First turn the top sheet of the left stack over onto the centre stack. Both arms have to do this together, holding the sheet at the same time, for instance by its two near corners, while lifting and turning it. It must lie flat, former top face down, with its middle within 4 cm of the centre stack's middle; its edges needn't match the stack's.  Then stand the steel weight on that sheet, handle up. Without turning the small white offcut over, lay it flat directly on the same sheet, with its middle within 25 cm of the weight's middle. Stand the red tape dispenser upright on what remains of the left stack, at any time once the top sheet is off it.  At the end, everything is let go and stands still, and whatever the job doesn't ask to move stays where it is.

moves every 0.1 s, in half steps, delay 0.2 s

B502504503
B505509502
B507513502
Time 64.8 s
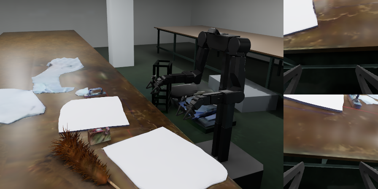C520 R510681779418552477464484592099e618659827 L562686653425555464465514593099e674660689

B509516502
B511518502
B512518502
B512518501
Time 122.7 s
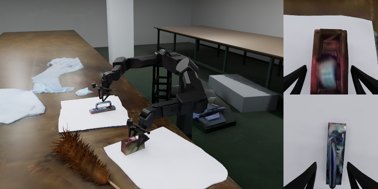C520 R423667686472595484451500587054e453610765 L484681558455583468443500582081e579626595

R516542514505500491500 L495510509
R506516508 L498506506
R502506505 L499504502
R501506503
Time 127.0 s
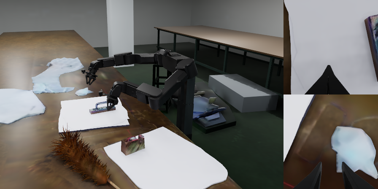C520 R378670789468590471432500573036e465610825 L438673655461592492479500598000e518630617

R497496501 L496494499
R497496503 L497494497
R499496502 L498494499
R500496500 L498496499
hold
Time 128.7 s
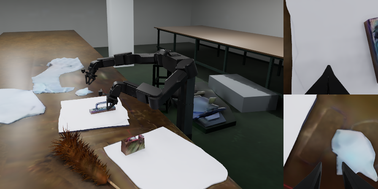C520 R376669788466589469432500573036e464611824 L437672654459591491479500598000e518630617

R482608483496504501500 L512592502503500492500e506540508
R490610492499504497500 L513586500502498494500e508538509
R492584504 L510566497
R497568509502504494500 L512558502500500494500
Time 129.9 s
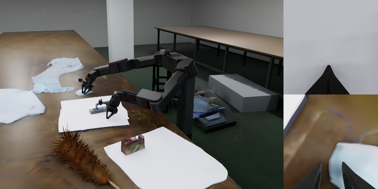C520 R367689781459583463433500574036e456620801 L435689654458590491479500598000e518638620

R511526510504500495480 L513530500
R510524508503500497492e502512505 L513528500
R509522503503502497492e503512510 L513528500
R510516495497500497492 L513528500
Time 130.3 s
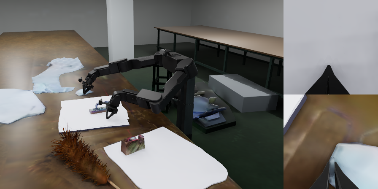C520 R367690782459584464433499574008e456620801 L435689654458590491479500598000e518638620

R513518517511494498492 L513528500
R502508518 L513528500
R501508515 L513526498
R502508513 L513526498
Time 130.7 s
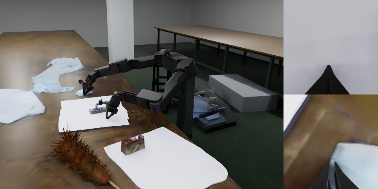C520 R368691779460584462432500573008e456621800 L435689654458590491479500598000e519638620

R501508511 L513526498
R503508503 L513526498
R504506499 L513526498
R504506499 L513526498
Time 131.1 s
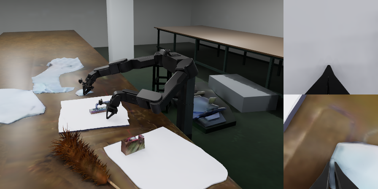C520 R368691781460584463433500574008e456621801 L435689654458590491479500598000e519638620

R504506499 L513526498
R504506499 L513528498
R504506501 L513526498
R504506501 L513526498
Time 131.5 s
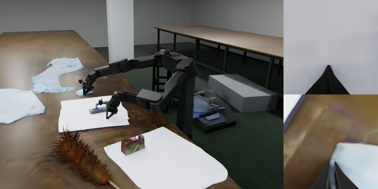C520 R368691781460584463433500574008e456621801 L435689654458590491479500598000e519638620

R502506501 L513526498
R502506501 L513526498
R503506499 L513526498
R503506499 L513526498
R503504497 L513526498
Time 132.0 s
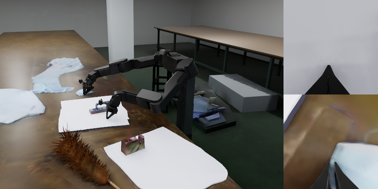C520 R368691781460584463433500574008e456621801 L435689654458590491479500598000e519638620

R503504499 L513526498
R503504499 L513526498
R503504499 L513526498
R503504499 L513526498
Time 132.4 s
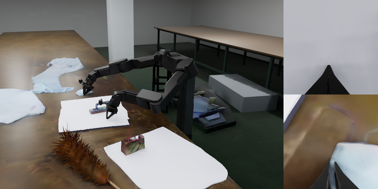C520 R368691781460584463433500574008e456621802 L435689654458590491479500598000e519638620

R503504499 L513526498
R503504499 L513526498
R503504499 L513526498
R503504499 L513526498
R503504499 L513526498
R503504499 L513526498
R503504499 L513526498
R501504498 L513526498
R503504499 L513526498
R500504500 L513526498
R501504496 L513526498
R499504502 L513526498
L513526498
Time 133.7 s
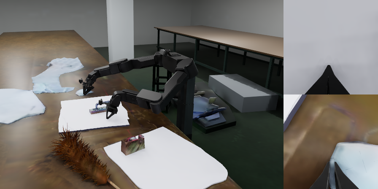C520 R368691781460584463432501574008e456621802 L435689654458590491479500598000e519638620

L513526498
R503496492 L513526498
R506486487 L513526498
R517468468 L513526498
R519450456497494501492 L513526498
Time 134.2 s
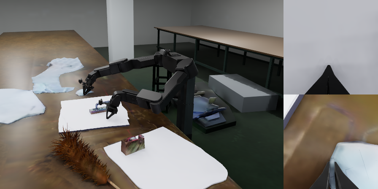C520 R368691781460585465434499575008e457621804 L435689654458590491479500598000e519638620

R522440431495494502492 L513526498
R517432413492496506492 L513526498
R521436395491496507492 L513526498
R523444396491502507492 L513526498
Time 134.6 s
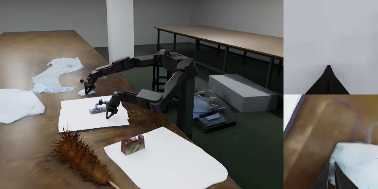C520 R374689778462587470436499577008e460619814 L435689654458590491479500598000e519638620

R531454392491504507492 L513526498
R534460395491504507492e502514501 L513526498
R535462393492502506492e499518491 L513526498
R531460392491504507492 L513526498
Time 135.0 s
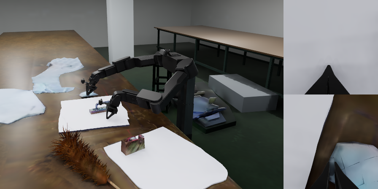C520 R380686763459587472442499582008e461620817 L435689654458590491479500598000e519638620

R530456383493504508492 L513526498
R538460367494500506492 L513526498
R536460373493502508492 L513526498
R532462388493504508492 L513526498
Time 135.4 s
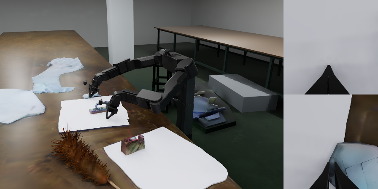C520 R387686750456587477451499587008e461624815 L435689654458590491479500598000e519638620

R532464395494504506492 L513526498
R533464393494504506492e486520438 L513526498
R530466394494502506492e486520436 L513526498
R532472397490502503492 L513526498
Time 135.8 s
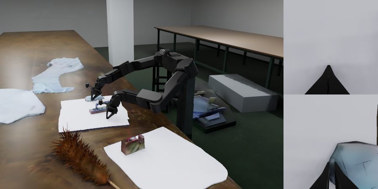C520 R395685734453586481459498591008e458628805 L435689654458590491479500598000e519638620

R521472416494500506492 L513526498
R516476423495498507492 L513526498
R514484435495498507492 L513526498
R510486440495496507492 L513526498
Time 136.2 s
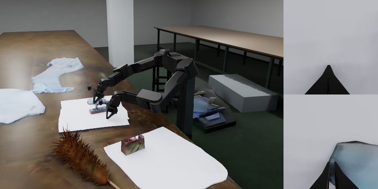C520 R402686719453586481463500593008e457632795 L435689654458590491479500598000e519638620

R504486457498496506492 L513526498
R501484466 L513526498
R495482477499500504522 L513526498
R494482481499498504522 L513526498
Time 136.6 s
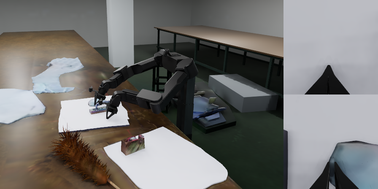C520 R405687712452586480462501592008e457634789 L435689654458590491479500598000e519638620

R493480483499498504517 L513526498
R491480490 L513526498
R489480490e499498496 L513526498
R489480488 L513526498
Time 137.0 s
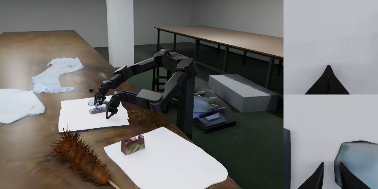C520 R405687711453586480462500592028e456634788 L435689654458590491479500598000e519638620

R493484489 L513526498
R495484490 L513526498
R496484492 L513526498502498494500
R496486492 L513526498
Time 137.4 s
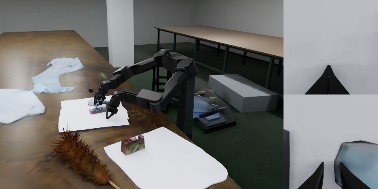C520 R405687711452585481461499592028e456635787 L435689654458590491479500598000e519638620

R496488494 L514526496
R497492497 L513526498
R496494499 L513526498
R497496501 L513526498
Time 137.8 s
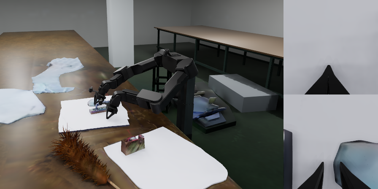C520 R405687710452585480461500592028e456635787 L435689654458590491479499598000e519638620

R497496501 L513526498
L513526498
L514526496
R497496501 L513526498
L513526498
L514526496
L513526498
L513526498
L514526496
L514526496
L514526496
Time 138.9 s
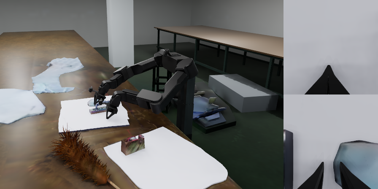C520 R405686710452585480461500592028e456635787 L435689654457590491479499598000e519638620

L514526496
L513526498
L514526496
L513526498
L513526498
R504490501 L514516496
R509480503 L514506496
R518454508 L518482498
R524436521 L522456497
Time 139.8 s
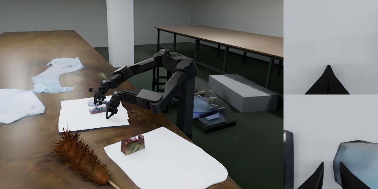C520 R405685710452585480462500592028e456634788 L435689654458590491479499598000e519638620

R527422543 L534428495
R532418555 L543402485498502506500
R532426560 L547394480497502508500
R531432557 L548404485497504508500
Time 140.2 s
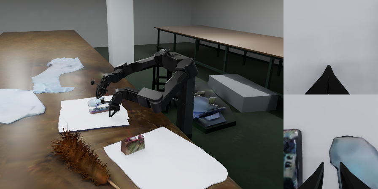C520 R410671715452585480463501593028e456627794 L442684655464593492477499597000e520635617

R525454538e510478546 L534430493498504506500
R519474524e507488530 L522448491496502505500e514446477
R514498509 L511468493496502505500e507456486
R508502507 L504472489496502505500
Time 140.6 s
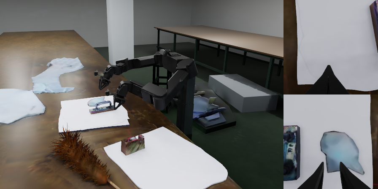C520 R414659725450585480462499592028e457620805 L450671654463593493478499597000e525627611

R502504505 L502482488
R502506505 L502484488
R502506505 L502482488
R502506505 L502482488
R502504505 L499484491
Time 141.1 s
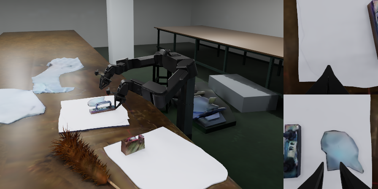C520 R415658725451585479461500592028e457619805 L451669654462592492479500598000e524623610

R503504503 L499492497
L500496500
hold
hold
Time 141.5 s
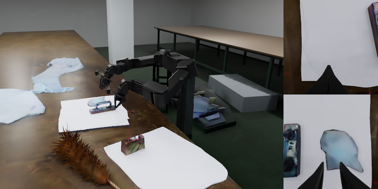C520 R415658726451585480461500592028e457619806 L451668653461592491478500598000e525622610

hold
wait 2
R500502500500500500540 L500500500500500500540
R500502500500500500540 L500500500500500500540
R500502500500500500526 L500500500500500500540
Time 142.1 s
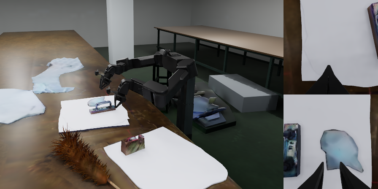C520 R415658726451585480461500592035e457619806 L451667652461592491478500598005e525622610

R500502500500500500507 L500500500500500500540
L500500500500500500526
L500500500500500500511
hold
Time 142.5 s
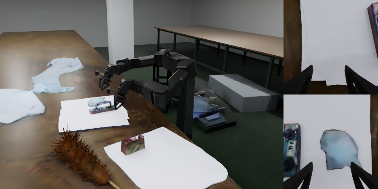C520 R415658726451585480461500592068e457619806 L451667652461592491478500598063e525622610

hold
hold
hold
hold
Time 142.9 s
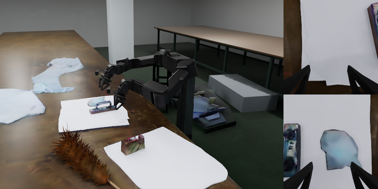C520 R415658726451585480461500592068e457619806 L451667652461592491478500598068e525622610

hold
hold
hold
hold
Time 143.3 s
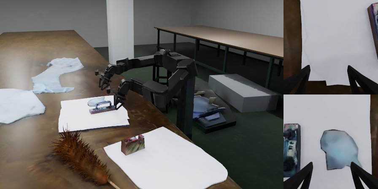C520 R415658726451585480461500592068e457619806 L451667652461592491478500598068e525622610

hold
hold
hold
hold
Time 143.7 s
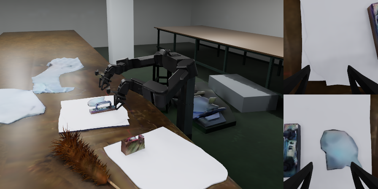C520 R415658726451585480461500592068e457619806 L451667652461592491478500598068e525622610

done
